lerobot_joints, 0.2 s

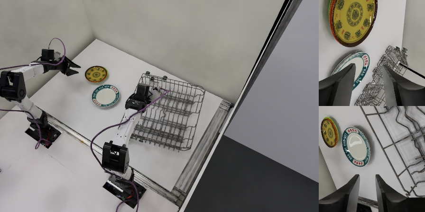R joints 17 85 78 -39 -14 52, 360 -132 233, 58 42 -70, -28 -70 -66, 23. L joints 24 89 56 -13 29 -62, 397 363 149, 76 -20 -62, 60 -18 78, 40. Camera -151 -598 1257, 45 28 -85, 53 -85 0
{"right_j1.pos": 16.5, "right_j2.pos": 85.2, "right_j3.pos": 77.7, "right_j4.pos": -38.8, "right_j5.pos": -13.9, "right_j6.pos": 51.8, "right_grip.pos": 27, "left_j1.pos": 23.9, "left_j2.pos": 88.6, "left_j3.pos": 55.7, "left_j4.pos": -12.6, "left_j5.pos": 29.1, "left_j6.pos": -62.4, "left_grip.pos": 47}

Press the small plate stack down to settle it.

{"right_j1.pos": 16.5, "right_j2.pos": 85.2, "right_j3.pos": 77.7, "right_j4.pos": -38.8, "right_j5.pos": -13.9, "right_j6.pos": 51.8, "right_grip.pos": 28, "left_j1.pos": 25.1, "left_j2.pos": 87.2, "left_j3.pos": 56.3, "left_j4.pos": -17.9, "left_j5.pos": 31.4, "left_j6.pos": -60.4, "left_grip.pos": 47}
